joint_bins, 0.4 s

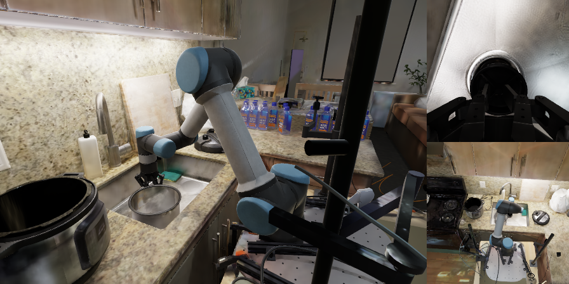R joints -200 -57 108 -141 -90 50, 589 -74 58, 0 0 -100, -94 -34 0, 21. Camera -6 681 661, 33 -87 -37, -93 -36 0

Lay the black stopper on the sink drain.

128 130 128 125 128 128 0
